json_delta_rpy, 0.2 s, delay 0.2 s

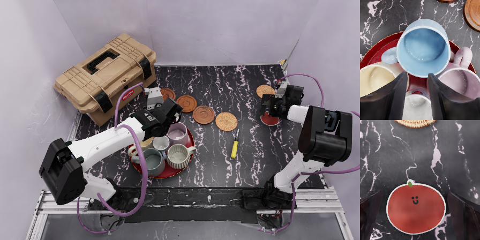R 407 -406 32, 69 -7 -72, -11 -99 0, 90. L 291 134 150, 73 20 -65, 26 -97 0, 28. Camera -126 22 852, 51 2 -86, 0 -100 -3

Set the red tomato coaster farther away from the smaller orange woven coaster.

{"right": {"position": {"x": -11.5, "y": 1.1, "z": -3.8}, "rotation": {"roll": 0.0, "pitch": 0.1, "yaw": 0.0}, "grip": 1.00}}
